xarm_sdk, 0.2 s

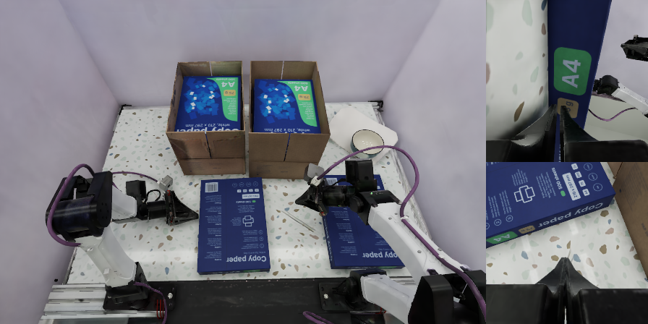R 242 -150 126, 25 86 -44, 96 -28 -1, 0. L 242 174 19, 27 -92 -29, 9 -28 96, 6. Camera -80 -1 851, 54 1 -84, 0 -100 -2
right.set_servo_cartesian([242.0, -150.2, 125.6, -179.0, -63.7, 72.8])
right.set_gripper_position(0)
left.set_servo_cartesian([241.7, 174.0, 19.3, 107.1, 0.4, 16.3])
left.set_gripper_position(55)

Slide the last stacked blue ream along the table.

right.set_gripper_position(1)
left.set_servo_cartesian([238.3, 165.4, 23.3, 106.4, 2.1, 15.2])
left.set_gripper_position(66)
